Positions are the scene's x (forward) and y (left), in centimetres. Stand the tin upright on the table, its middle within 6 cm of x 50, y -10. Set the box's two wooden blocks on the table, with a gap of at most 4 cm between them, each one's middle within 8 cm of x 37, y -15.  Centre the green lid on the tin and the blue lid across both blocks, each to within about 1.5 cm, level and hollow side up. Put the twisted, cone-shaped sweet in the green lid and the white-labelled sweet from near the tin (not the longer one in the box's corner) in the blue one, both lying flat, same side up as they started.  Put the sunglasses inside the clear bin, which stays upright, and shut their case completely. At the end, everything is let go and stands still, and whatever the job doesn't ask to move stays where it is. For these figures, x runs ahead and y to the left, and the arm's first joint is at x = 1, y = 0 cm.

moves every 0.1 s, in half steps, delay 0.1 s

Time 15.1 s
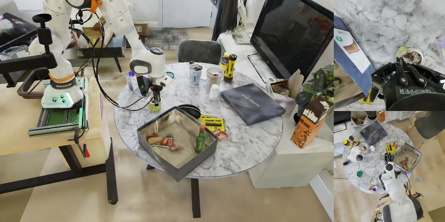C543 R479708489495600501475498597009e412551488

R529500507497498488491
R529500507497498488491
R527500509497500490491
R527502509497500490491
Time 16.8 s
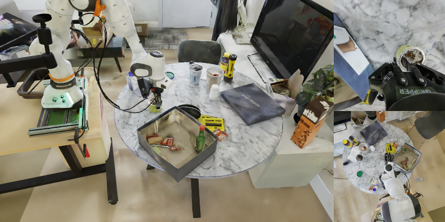C543 R482712490499600500475500597028e415554488

R507492502
R502492499
R499494496
R497494497
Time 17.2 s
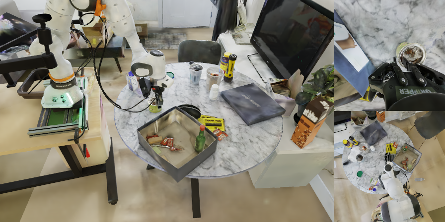C543 R483711490500600500475500597028e415554489

R498494499
R498494499
R498494501
R498494501
R496494499
R496496499
R494498500
R494498500
R494500500
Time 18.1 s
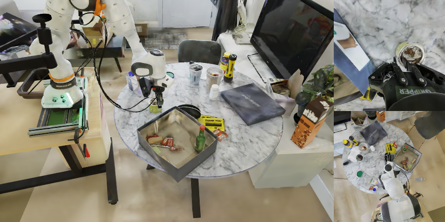C543 R483711490500600500475501597028e415554489

R494500500
R494500500
R496500499
hold
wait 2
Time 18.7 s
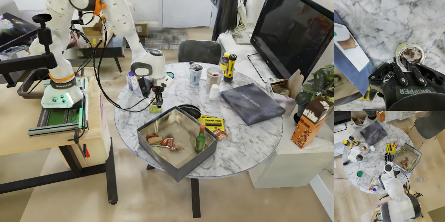C543 R483710490500600500475500597028e413553489

hold
R500476500
R498450501
R500412494500498508500
R501382487502498514500
R509380454503496520500
R522390426504496522500
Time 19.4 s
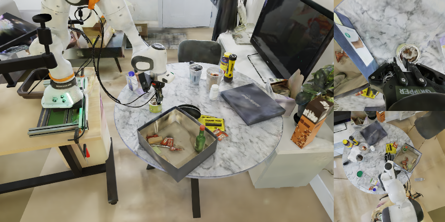C543 R482697486494600498475501597028e407548488

R531428411506496521509
R535464412507496519509
R539492420506496517507
R542508423508498514500
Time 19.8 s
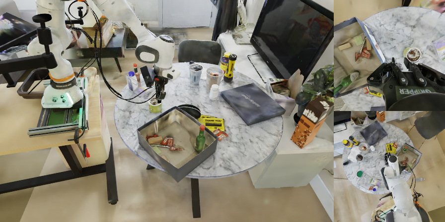C543 R483685470484599497474499596037e403545484

R546514424508498514500
R550516421506496515500
R551516419506496515500
R553516416505496513500
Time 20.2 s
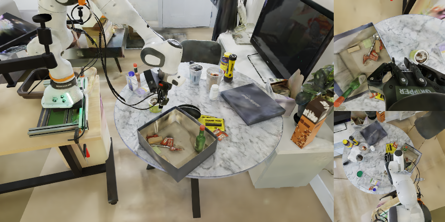C543 R486683457477597498474496596037e407548480

R552516414505496513500
R547524411504494515500
R542532408505494517500
R539540411503494518500
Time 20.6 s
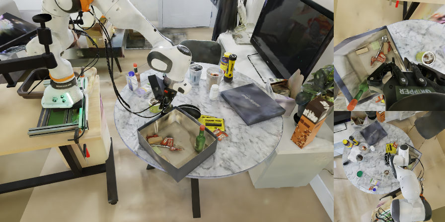C543 R489682443469595499474493596037e412555475

R523566430503494518500
R509588446503494518500
R499600463503494518500
R491606480505494517500
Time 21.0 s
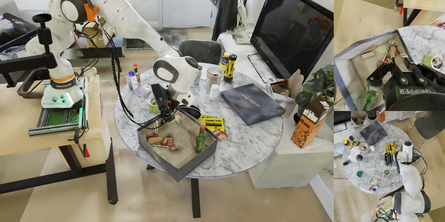C543 R487690433461592499474490596037e418563471

R489600490504494514500
R489590497503494512500
R493576498503494510500
R502558499502494506500
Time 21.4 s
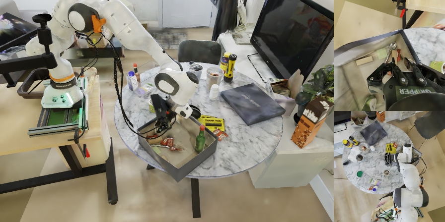C543 R482701432454589499474488596037e423570469

R508552500503494503500
R511546501
R513546501
R513546501
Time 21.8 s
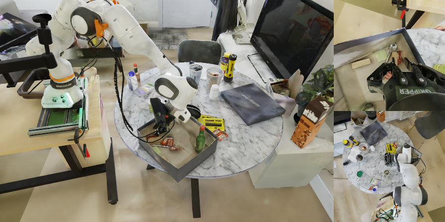C543 R480705432452588499474487596037e424572468

R514546498502496499500
R516546498
R518548497
R518546499
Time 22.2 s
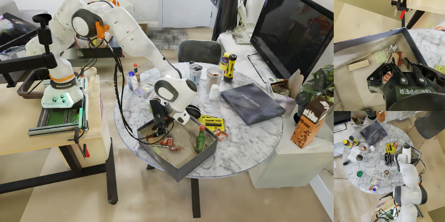C543 R478708432450587499474486596037e425574468

R520540499
R522534498
R522530498
R525528500
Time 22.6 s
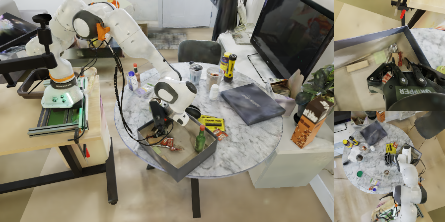C543 R479709432451587499474486595037e425575467

R519526501
R513520503
R509512504
R505504503
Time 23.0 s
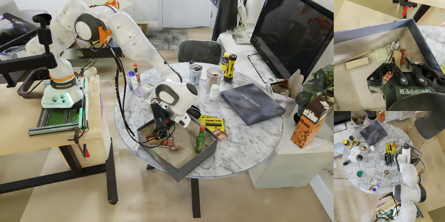C543 R481713431452588499472486595037e426578467

hold
R498494501
R496494501
R497496503
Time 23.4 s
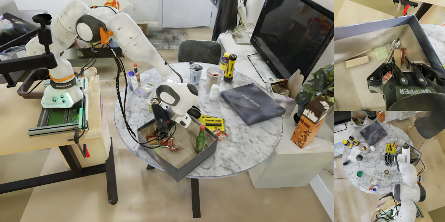C543 R481713431452588498471486595037e427579467

R497496505
R497496505
R497496505
R497496503
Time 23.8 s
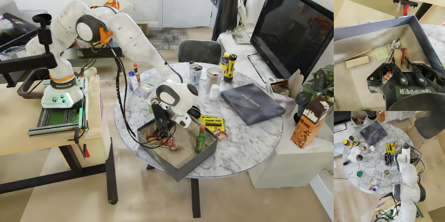C543 R481713431452588499472486595037e427579467

R497496503
R497496503
R497506503
R495516503499498502500
R494520502
R494528502
R496532499
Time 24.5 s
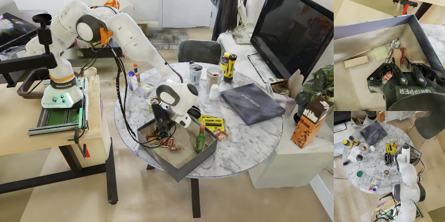C543 R481714432452587499472486595037e427579468

R498534499
R501532496
R505532495
R507532494
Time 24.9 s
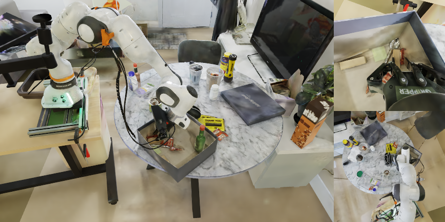C543 R480716433451587499472485595037e428580468

R509526494
R509522494
R511518493
R511516493
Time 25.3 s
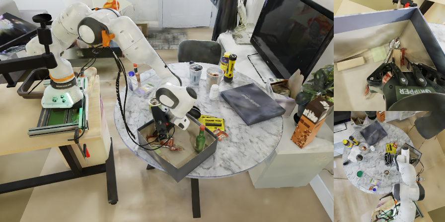C543 R479718433450587499471485595037e428581468

R511516493
R511516493
R509516494498500499462
R507512494498500499462
R503508495498500501466
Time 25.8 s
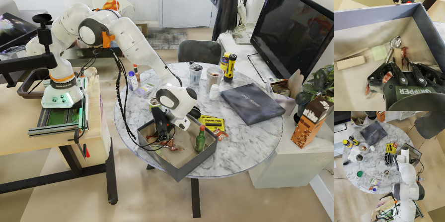C543 R481720432451587499471486595025e428582467

R501502498498500501476
R499502498500500500476
R498502499500500500476
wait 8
R498474501
R498444501
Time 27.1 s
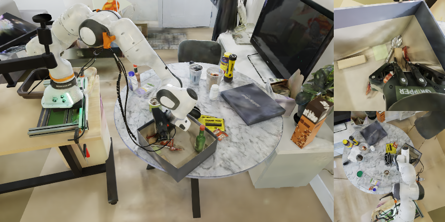C543 R481719432451587498471486595024e428582467

R498398501
R499352504
R492316508501502502490
R485346514
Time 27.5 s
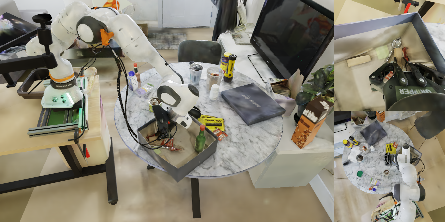C543 R484708430452588497471487595024e426577468

R477346516
R470348526
R466338536505500505490
R460342568
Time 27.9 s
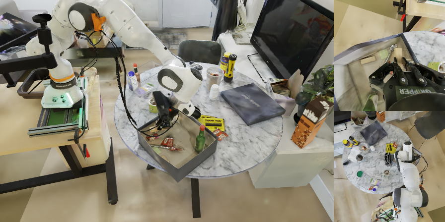C543 R484688430452588497473488596024e421566470

R464380567
R456392594
R451430608505502503490
R448456619
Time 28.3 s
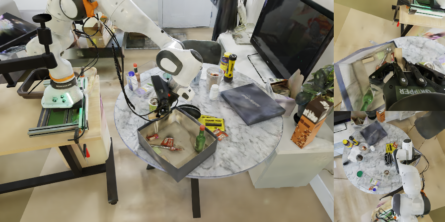C543 R482674438452588497472488595024e415557474

R448474625
R454482601
R458494593
R460504593505504497490
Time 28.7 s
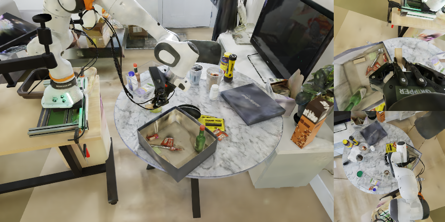C543 R478674451450586497472487595024e412553479

R458512600505504497490
R462506586503504497490
R460510585503504497490
R458516585503504497490
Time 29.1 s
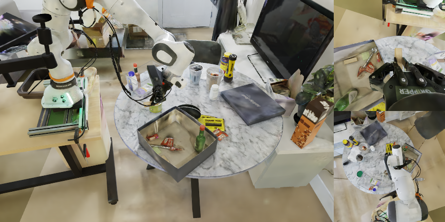C543 R475679462450586497472487595024e411552482

R453524591505506497490
R459516575505504497490
R454522570505504497490
R451528566503504497490
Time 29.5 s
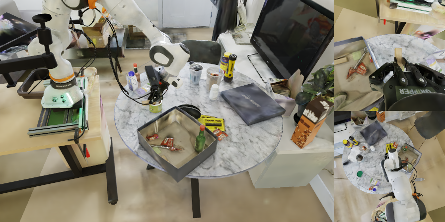C543 R471686471450587497472487595024e411551484

R446538570503506497490
R453526560503506497490
R452534554503506497490
R450544546503504497490
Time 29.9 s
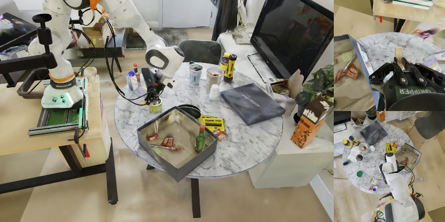C543 R465693478451587497473488595024e412552485

R446556545504504499490
R452544539504504499490
R453550533504506499490
R455552526504506499490
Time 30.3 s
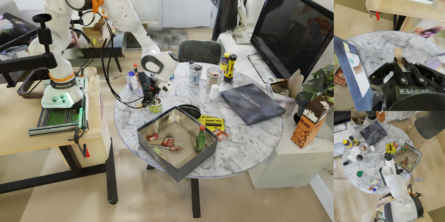C543 R459703481451587498473487595024e414554486

R454552522504506499490
R462538520
R473532517
R483526515
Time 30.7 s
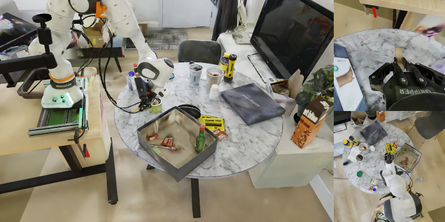C543 R454712483451587499473487595024e417557486

R489524513
R490516511
R492512510
R496508509
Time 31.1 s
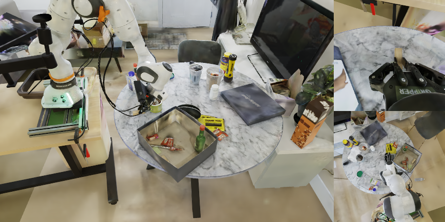C543 R453717483451587499474486595024e419559485

R498508509
R500508506
R502508506
R502508506
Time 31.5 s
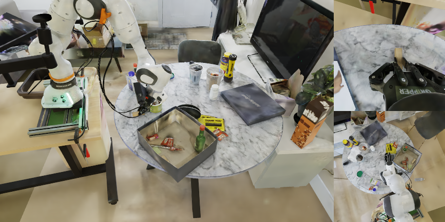C543 R453719484452587500474486595024e420561485

R502504506
R502500506
R502500506
R502500506
R502500506
R502500506
R501500504
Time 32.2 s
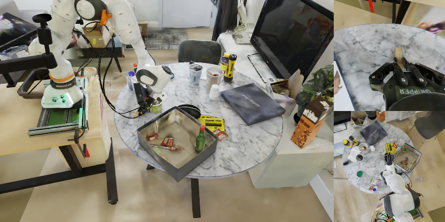C543 R453720484452587500474486596024e421562485

R501500504500502500514
R501500504500500500513
R501500502500500500513
R500500500501500502506
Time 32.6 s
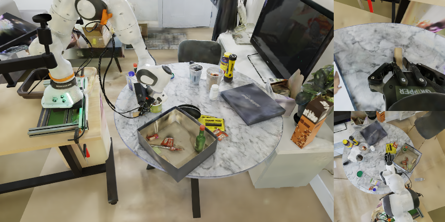C543 R453721485452588500475486596038e421562486

R499496496
R501492496
R499490496
R498492499
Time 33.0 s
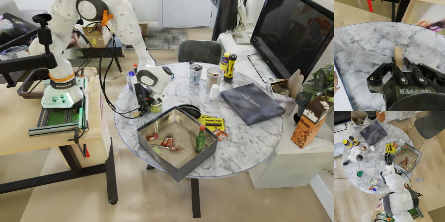C543 R454721484452588500475486596038e422563486

R496492499
R496492499
R496492499
R496492499
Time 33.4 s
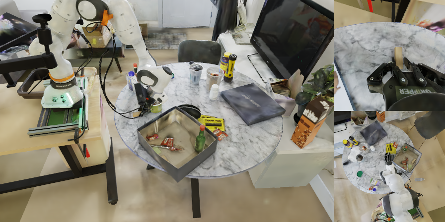C543 R453721484451587500476486596038e421562486

R498492499
R498494501
R498496501
hold
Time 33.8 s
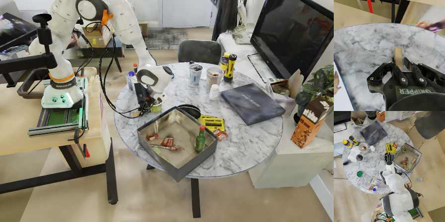C543 R453720484451587500476486596038e421562486

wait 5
R502474501499498498500
R509450502
R531412500501494496500
R549384500500492494500
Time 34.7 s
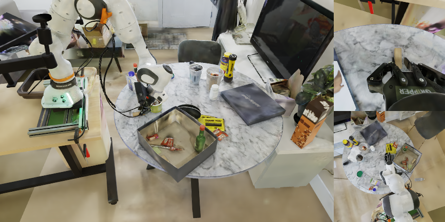C543 R454716484451587500475486596038e418559486

R567370487500490492500
R576368476499490490500
R583384452497488490500
R585400430497488490500
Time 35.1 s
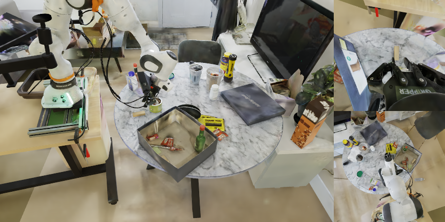C543 R464696482455590498470487595038e411551487

R574432413497488490500
R566458404496488493500
R557478402497488495500
R551494402495490497540
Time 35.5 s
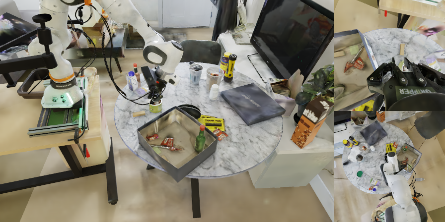C543 R473686470461592497465489593038e408548484

R551504402495490497540
R551514400495490497540
R550520396495490497538
R550524396495490497529
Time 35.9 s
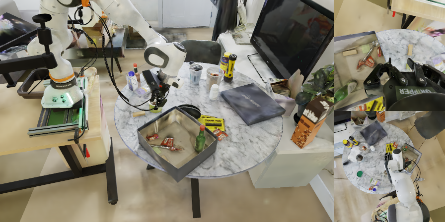C543 R478684456463593495462490592068e409550481

R551526394495490495519
R544526423495492497510
R546526422495492497500
R549526417495490495500
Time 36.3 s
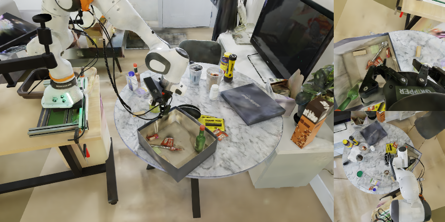C543 R481685444464593494460490591088e411553477

R552526404495490495500
R544526423495492495500
R545528418495492495500
R548530413494490493500
